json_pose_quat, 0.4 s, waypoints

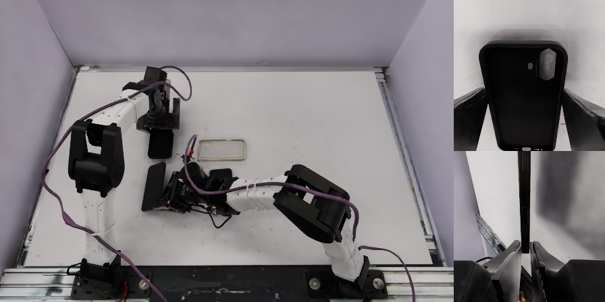R 204 195 52, 25 79 -56, 0 -58 -82, 8. L 472 216 34, 37 0 -93, -1 -100 -1, 76. Camera -153 1 944, 51 0 -86, 0 -100 -1
{"right": {"position": [0.204, 0.195, 0.052], "rotation": [0.455, -0.882, 0.059, -0.109], "gripper": 0.008}, "left": {"position": [0.472, 0.216, 0.034], "rotation": [0.002, -0.982, 0.005, -0.190], "gripper": 0.076}}

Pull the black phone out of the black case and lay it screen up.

{"right": {"position": [0.195, 0.192, 0.047], "rotation": [0.464, -0.878, 0.044, -0.105], "gripper": 0.000}, "left": {"position": [0.473, 0.217, 0.020], "rotation": [0.011, -0.982, -0.006, -0.186], "gripper": 0.035}}
